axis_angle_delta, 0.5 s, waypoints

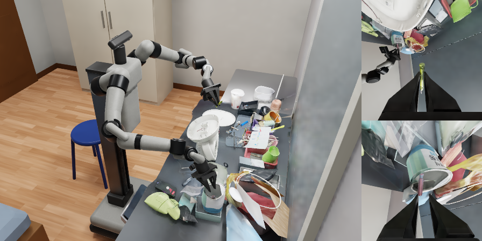R 584 -343 173, 48 -16 -86, 59 79 18, 24. L 503 19 372, 63 -55 -55, 72 68 15, 9. Camera 768 -1210 1123, -29 77 -56, 94 35 0

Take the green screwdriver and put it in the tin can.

right position: -4.2 5.2 10.1; rotation: 0.46 -0.16 0.87 10.0; gripper: 2.4
left position: 0.0 0.0 0.0; gripper: 0.3
